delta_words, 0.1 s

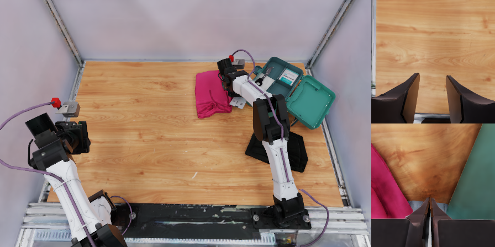R 245 961 711, 43 74 52, 90 -37 -21, 0. L -354 771 379, -2 70 71, 100 1 2, 37. Camera 979, -1 87 50, 100 1 0

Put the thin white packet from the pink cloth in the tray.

R left 2 away 3 tipleft 1 L right 0 tipaway 0 open 1
